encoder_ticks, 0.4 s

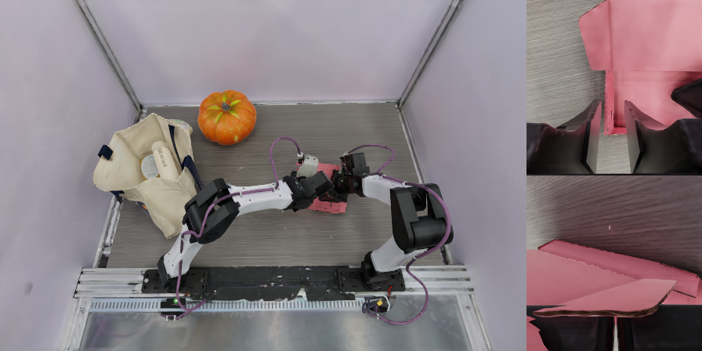R joints 8 91 40 -12 -21 32, 286 -188 17, 37 41 -84, -22 -84 -50, 0. L joints -63 124 91 -28 -35 -44, 290 -103 51, 69 -10 -72, -17 -99 -2, 26. Camera -168 12 962, 50 1 -87, -1 -100 -2
2140,3083,2498,1912,1814,2407,0,1333,3456,3086,1729,1651,1552,26

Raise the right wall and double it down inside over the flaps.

2138,3091,2496,1889,1832,2402,0,1337,3448,3046,1771,1657,1565,26
